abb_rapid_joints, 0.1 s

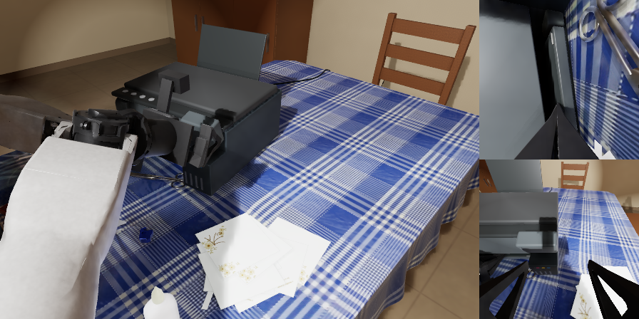R joints -5 -37 37 123 -49 -31 -40, 537 -90 191, 88 21 -42, 23 -97 -1, 89. L joints 23 47 -64 -101 -31 38 0, 583 141 42, 90 -18 -41, -41 5 -91, 0. Camera 225 -521 504, 57 59 -57, 72 -70 0
T_ROB_R: MoveAbsJ [-5.4,-36.7,36.6,122.9,-49.4,-31.2,-40.2], vmax, fine, tool0;
T_ROB_R: g_MoveTo 88.6;
T_ROB_L: MoveAbsJ [22.9,47.3,-64.1,-101.3,-31.0,38.3,-0.3], vmax, fine, tool0;
T_ROB_L: g_MoveTo 0.0;

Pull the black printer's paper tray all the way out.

T_ROB_R: MoveAbsJ [1.1,-44.2,34.5,123.1,-46.9,-21.5,-35.2], vmax, fine, tool0;
T_ROB_R: g_MoveTo 90.0;
T_ROB_L: MoveAbsJ [22.0,46.9,-64.5,-100.3,-30.7,38.0,-0.6], vmax, fine, tool0;
